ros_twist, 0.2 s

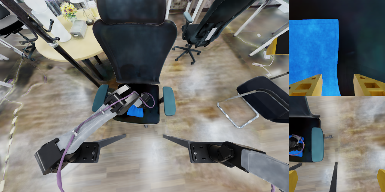R 270 -356 713, 45 0 -89, -2 -100 -2, 93. L 329 11 32, 22 -15 -97, -27 -96 9, 33. Camera 97 0 848, 38 0 -93, 0 -100 0

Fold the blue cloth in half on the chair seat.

right_twist: {linear: {x: 0.000, y: 0.000, z: 0.000}, angular: {x: 0.00, y: 0.00, z: 0.00}}
right_gripper: {position: 0.093}
left_twist: {linear: {x: 0.000, y: -0.004, z: 0.001}, angular: {x: 0.00, y: 0.00, z: 0.00}}
left_gripper: {position: 0.034}
